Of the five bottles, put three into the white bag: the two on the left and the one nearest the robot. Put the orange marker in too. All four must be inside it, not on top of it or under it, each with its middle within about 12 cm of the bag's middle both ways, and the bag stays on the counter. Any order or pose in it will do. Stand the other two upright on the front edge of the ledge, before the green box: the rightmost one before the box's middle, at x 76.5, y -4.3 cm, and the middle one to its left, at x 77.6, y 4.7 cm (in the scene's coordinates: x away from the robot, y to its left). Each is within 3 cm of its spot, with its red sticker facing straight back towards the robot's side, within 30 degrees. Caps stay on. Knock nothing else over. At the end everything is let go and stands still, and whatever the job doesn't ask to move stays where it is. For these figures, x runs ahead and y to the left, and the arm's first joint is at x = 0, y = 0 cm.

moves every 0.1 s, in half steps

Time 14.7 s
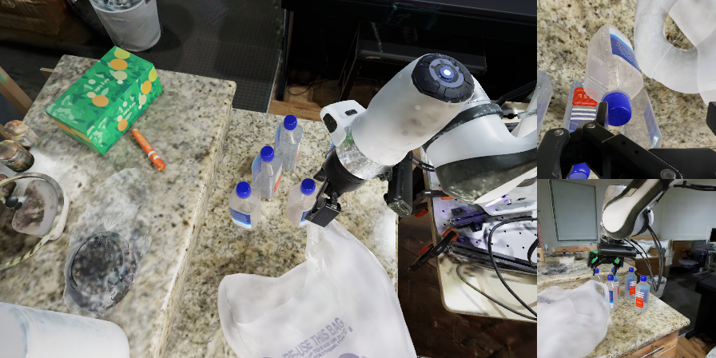C563 R520656316471596499473491404089e645549344

R493474501503504503486
R484448500505508506486
R459444503512518514474
R438448507517526520484
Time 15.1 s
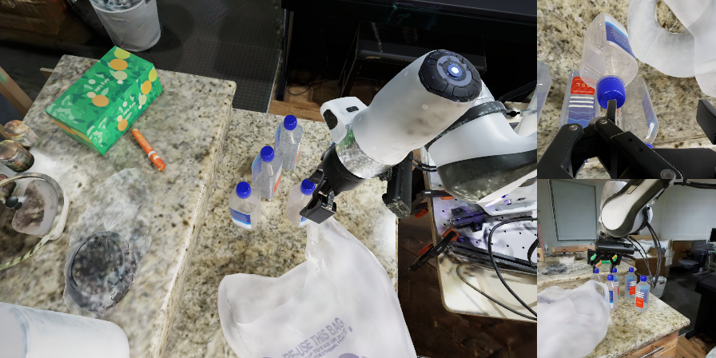C563 R517652315466594502470491405070e645549344

R427466512521532522485
R421484512520534520495
R435496507512526514500
R437502506510524512500
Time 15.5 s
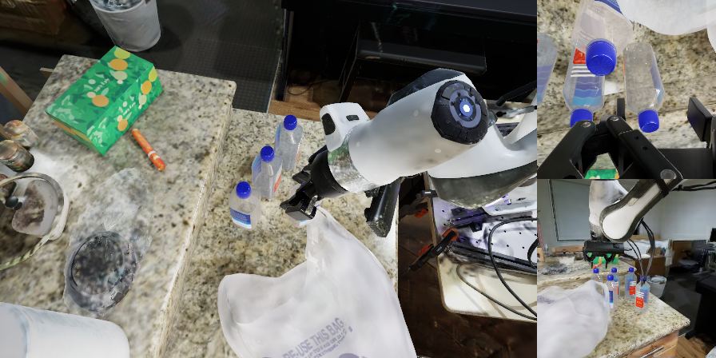C563 R508649316458589516458496409060e640550343

R440500509510522512500
R441496510512522511500
R451496507509518508500
R457494508509518508500
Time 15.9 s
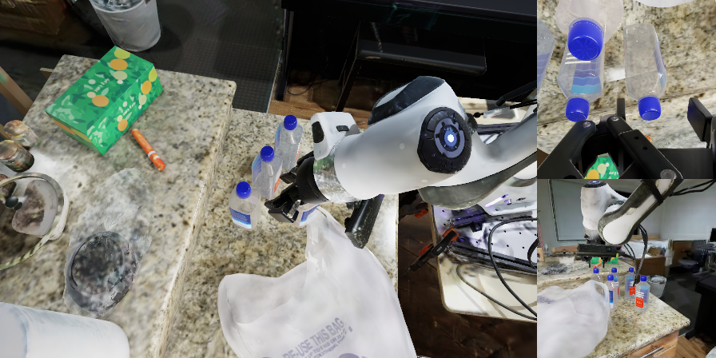C563 R502649317455586523451498413060e633551344

R461494507509516508500
R464494507509514508500
R468496506508512506500
R468496506506512508500
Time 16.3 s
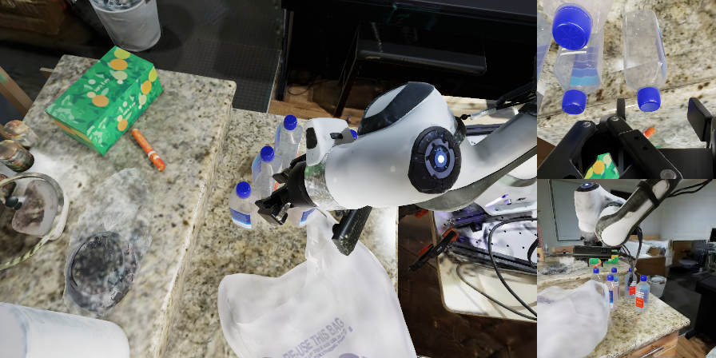C563 R499649317453584528447499415060e630552344

R470496507506512508500
R475496505507510505500
R481496503505508503500
R486494502504506502500
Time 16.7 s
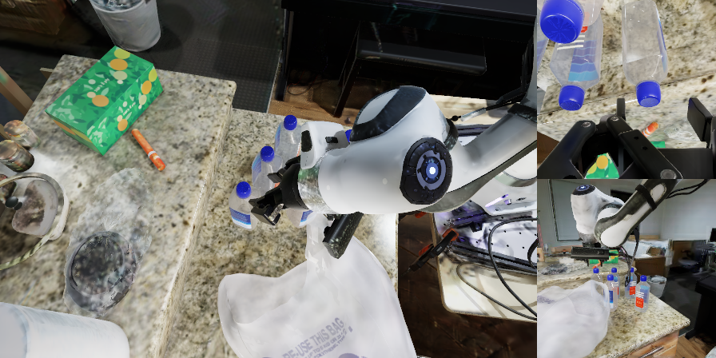C563 R496650318452582532444499417060e627552345

R490494501503506503500
R491494502
R493494501
R494496500
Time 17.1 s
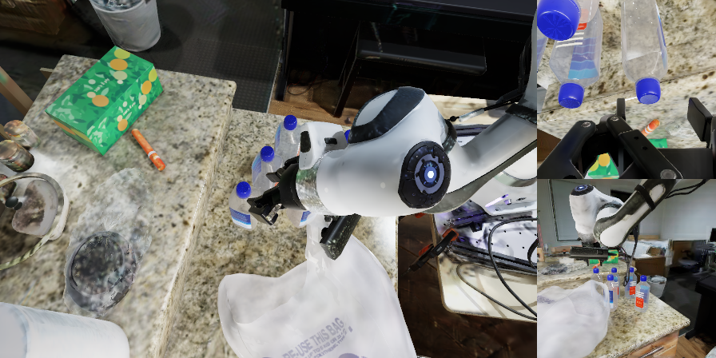C563 R495649318452581533442499418060e626553345

R496496501
R497498500
hold
hold
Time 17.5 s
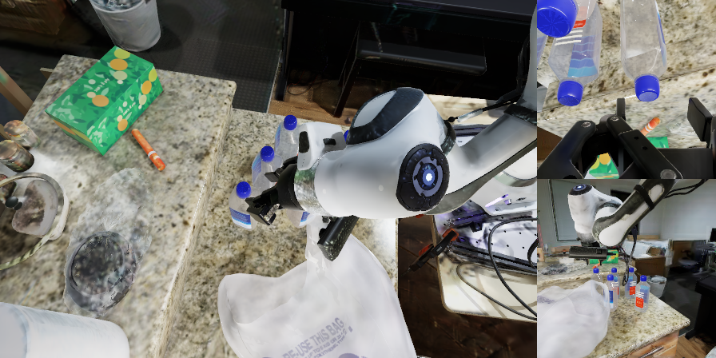C563 R494649318452581534442499419060e625553345

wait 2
R486524512
R471548522
R471548522
R464556522
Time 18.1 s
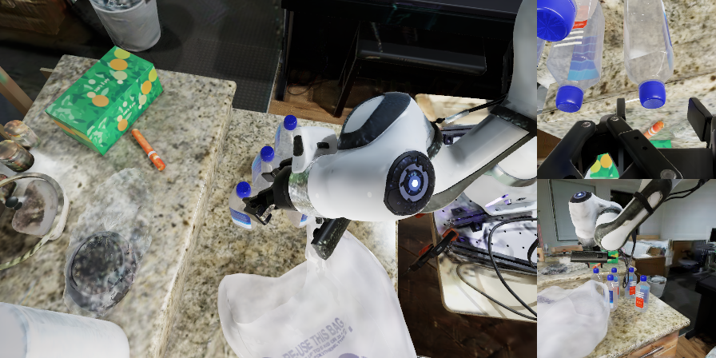C563 R493653320452580536441501419060e621554346

R458556522
R457556520
R457556520
R468540511494496500500
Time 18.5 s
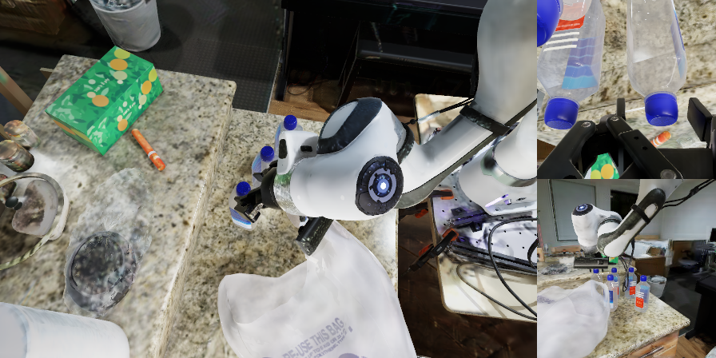C563 R488661324453580537441502419060e614557348

R478524502494496500500
R486508496494496502500
R491500495495496504500
R493498495497496503500
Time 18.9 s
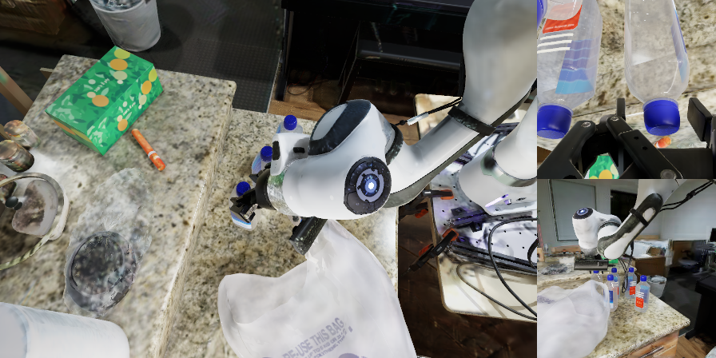C563 R486663325453581536441502419060e611558349

R495498497
R496500498496498501460
R497500500497498500460
R501502502500498500460
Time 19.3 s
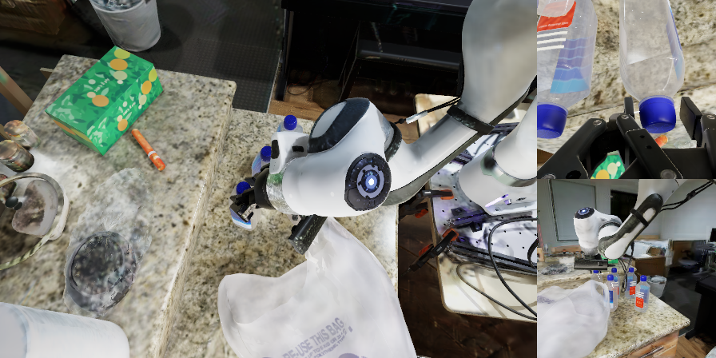C563 R485663324452581534442500419047e611558349

R503502500500500500460
R504502499500500500463
R504502499500500500469
R504502499500500500470
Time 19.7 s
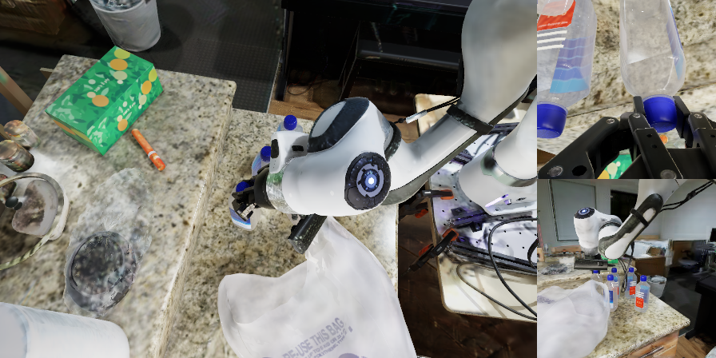C563 R485663324452581534442500419031e611558349

R504502499500500500470
R504502499
R504502499
R504502499
R506502500
R506484495498504491490
R507464489496510485490
R507460481492516475490
R506460476491518471490
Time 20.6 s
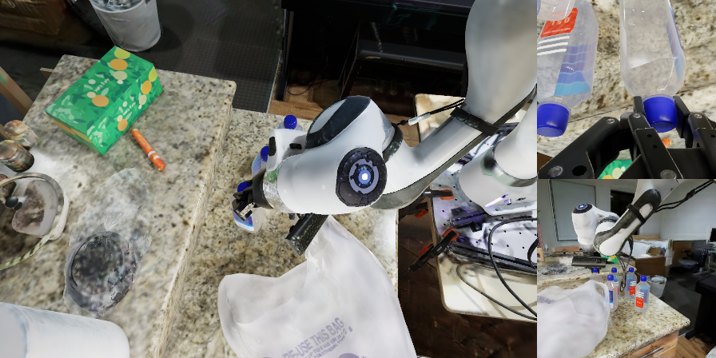C563 R486661323458584534438500422031e612558348

R504466473491518471490
R500480479494512477490
R498492478494510477490
R498498478492510475490
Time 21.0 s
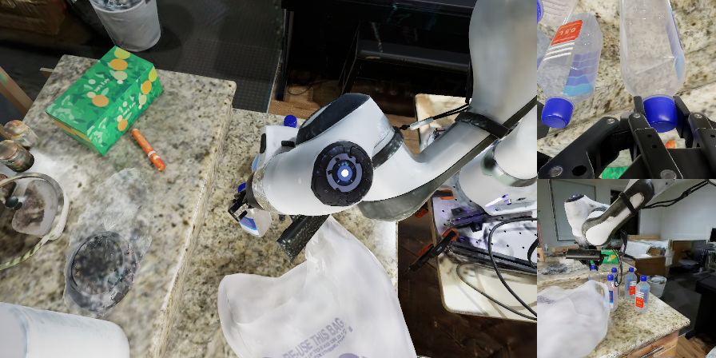C563 R487658321468588534432503427031e610559348

R498498476490512472490
R498494473488512471490
R497492474489508475490
R496494480492504481490
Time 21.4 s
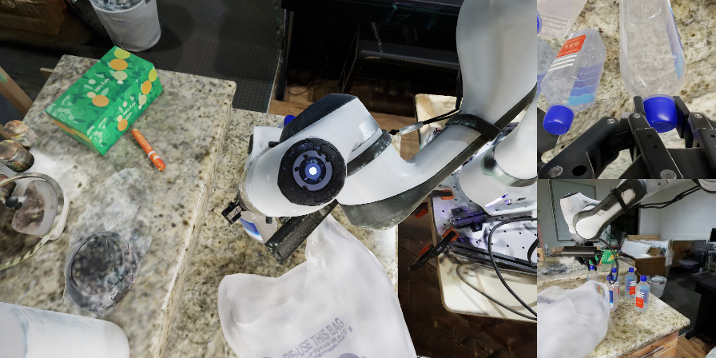C563 R487658318477592533429507430031e606562348

R497496484494502487490
R501496489495500488490
R502494490495500488490
R504492492497500490490
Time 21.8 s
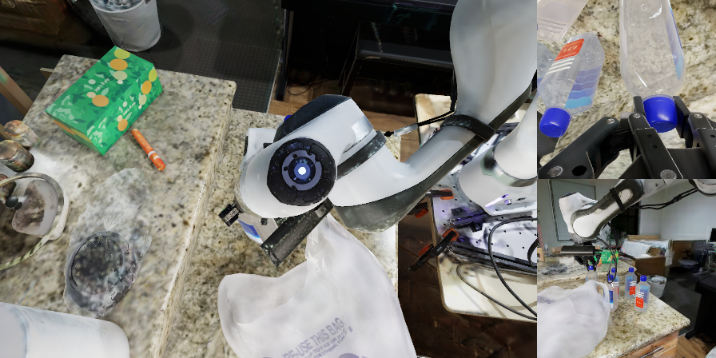C563 R487658317480593532428508431031e604563348

R502492493498500491490
R500496497498500494490
hold
hold
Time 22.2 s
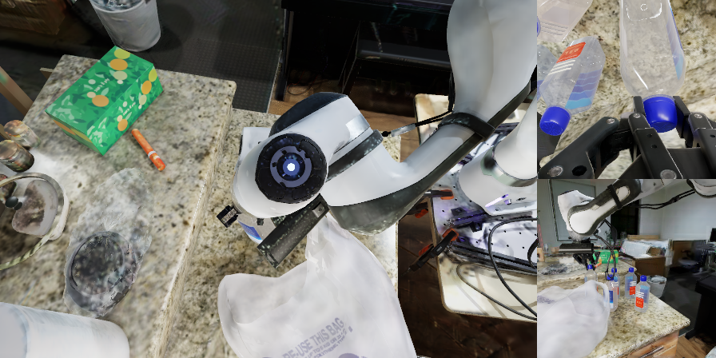C563 R487657316482593531429509431031e603563348

R501502504
hold
hold
hold
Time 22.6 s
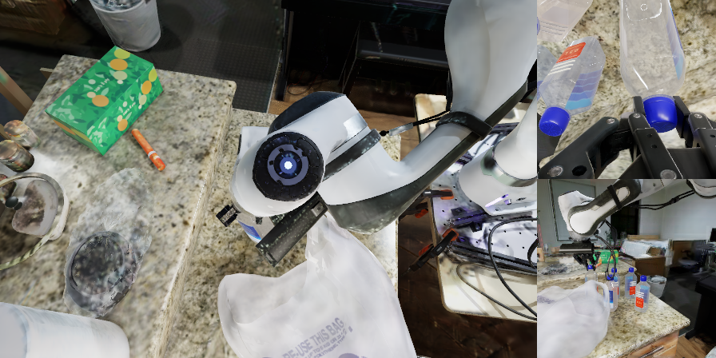C563 R487657317483594530429509431031e603564348

hold
hold
R505500488494506490490
R509500474489514478490
R509500461483520467490
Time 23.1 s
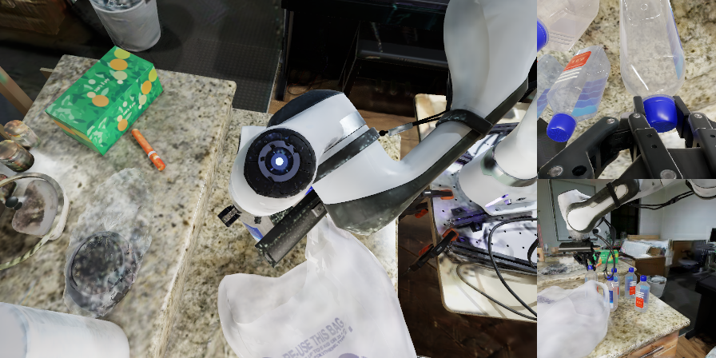C563 R490657316490595529426512433031e601565348

R502504449479524463490
R496514443475524461490
R493524438474524459490
R494534440471524459490
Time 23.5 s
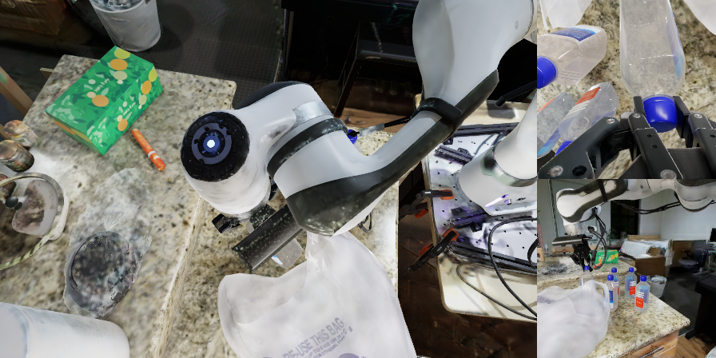C563 R492657310509598519422519440031e594571347

R494538440471524459490
R496546443469524460490
R499548443469524460490
R506556442468524462490
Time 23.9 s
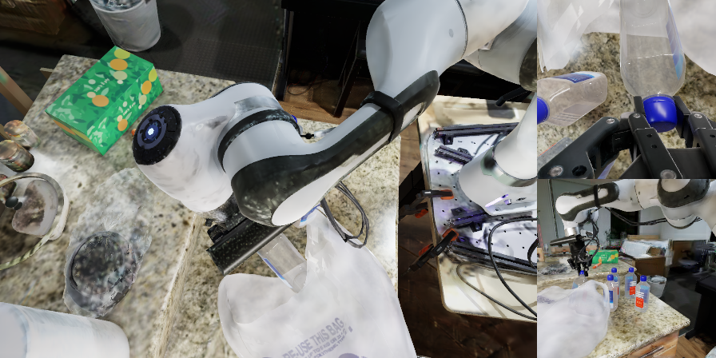C563 R495662302533594499421527445031e583585347

R514560442468524462490
R519566442468524462490
R527568446468524462490
R531564450466524463490
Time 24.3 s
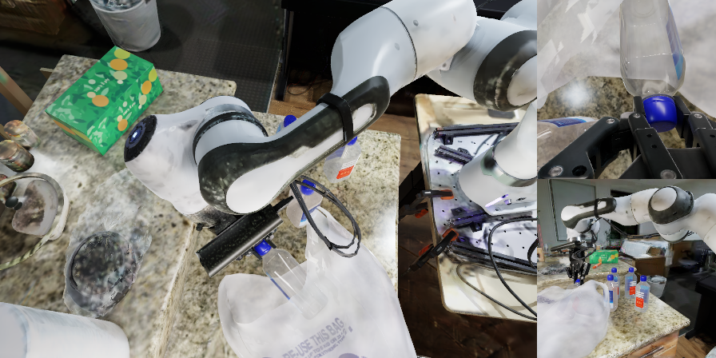C563 R499671294550584479423532445031e576596349

R535560455466526463490
R541556455465524464490
R546554456466524466490
R557562452470520470490
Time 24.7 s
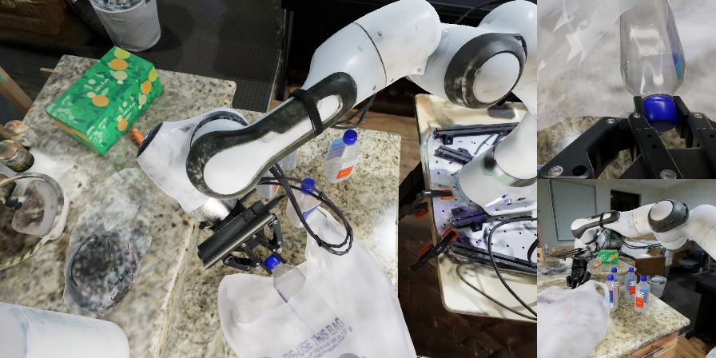C563 R505677288560568458424534445031e573603355

R558570448474518478490
R561574449479514484490
R556570455488510489490
R550564463496508493490
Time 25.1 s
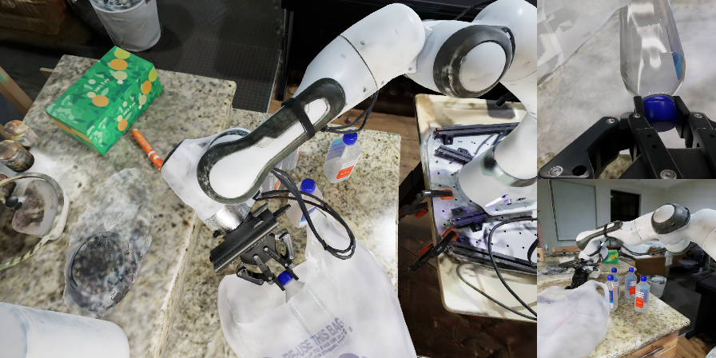C563 R512686281563555446423533445031e573606360

R541554471502506496490
R535548476503506497490
R527542482504504499490
R524538488506504500490
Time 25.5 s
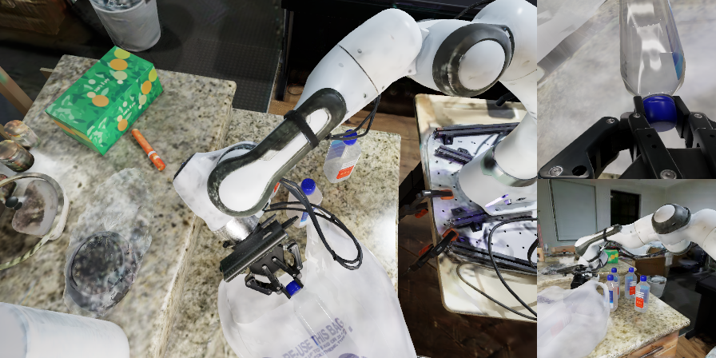C563 R516690277563554444424533444031e573606360

R519536492507504499490
R516534491507504499490
R516534491507504499490
R516536491507504499490
